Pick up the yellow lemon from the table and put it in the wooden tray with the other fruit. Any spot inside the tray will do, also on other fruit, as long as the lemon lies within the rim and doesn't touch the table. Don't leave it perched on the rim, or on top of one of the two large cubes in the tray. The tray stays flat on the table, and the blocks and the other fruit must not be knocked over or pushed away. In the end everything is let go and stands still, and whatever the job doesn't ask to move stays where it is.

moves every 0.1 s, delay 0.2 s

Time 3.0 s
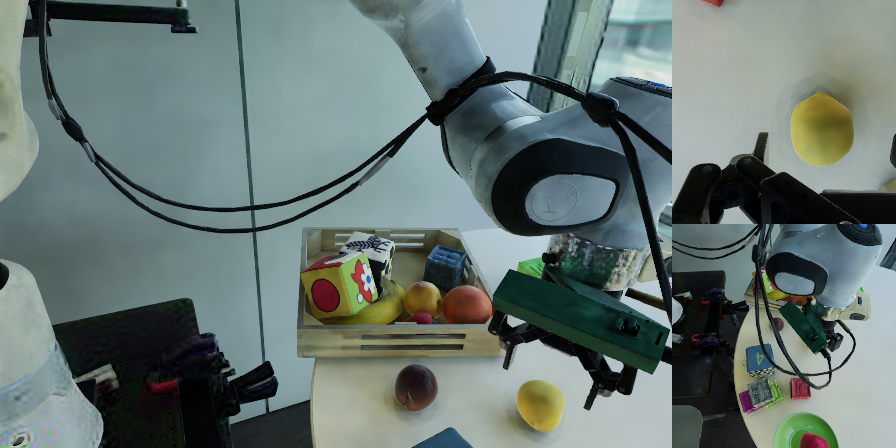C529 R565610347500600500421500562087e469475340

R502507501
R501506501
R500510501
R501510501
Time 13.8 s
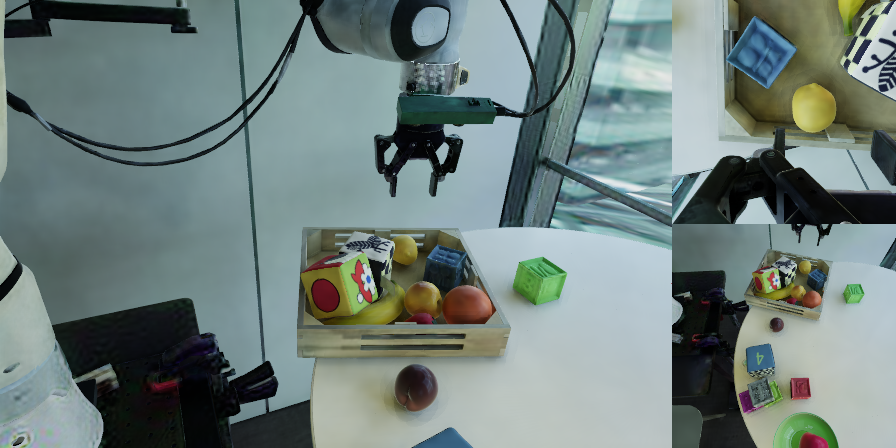C529 R535586429500600500400500491065e454469358

hold
hold
hold
hold
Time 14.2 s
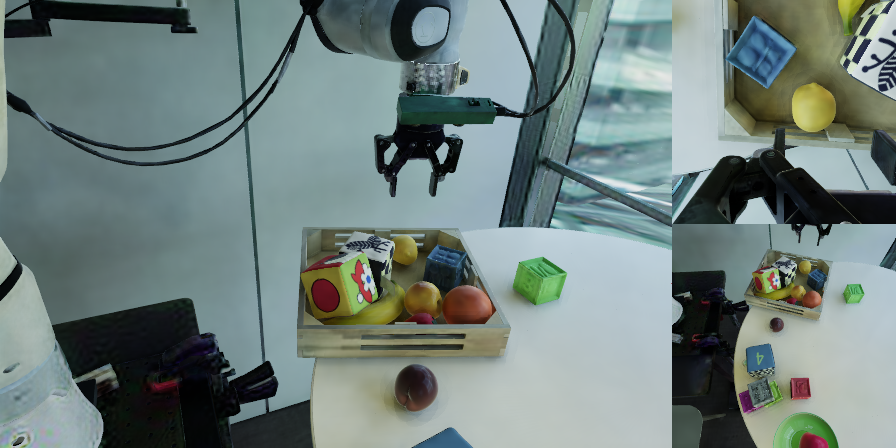C529 R535586429500600500400500491065e454469358

hold
hold
hold
hold
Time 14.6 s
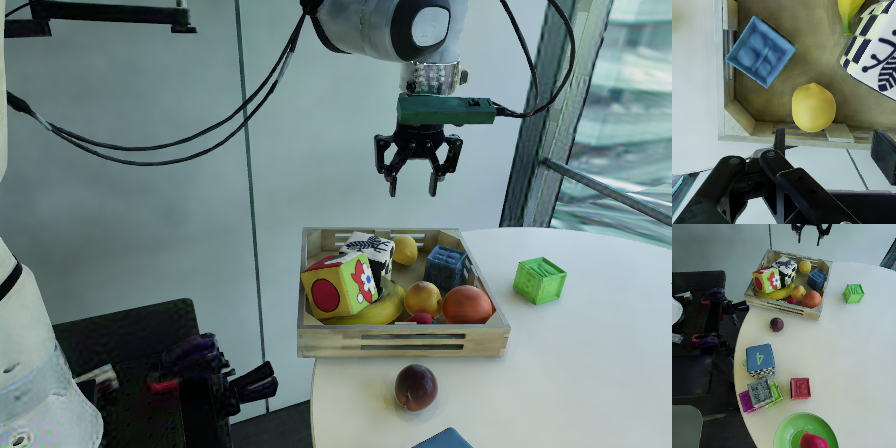C529 R535586429500600500400500491065e454469358

hold
hold
hold
hold
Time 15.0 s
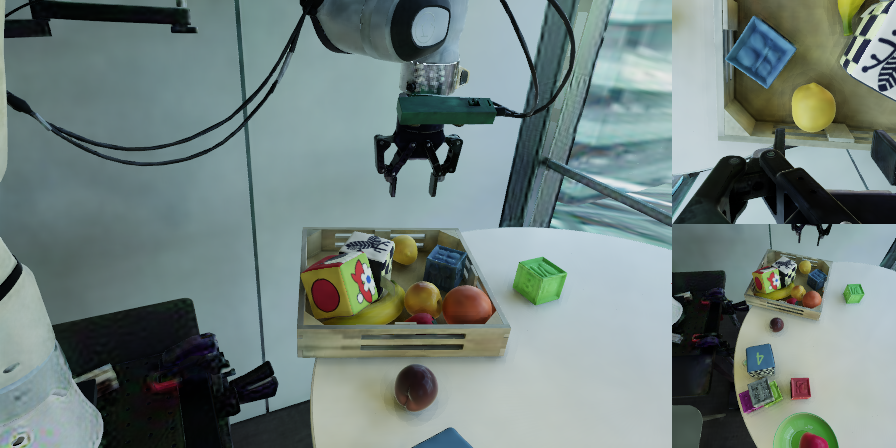C529 R535586429500600500400500491065e454469358

done
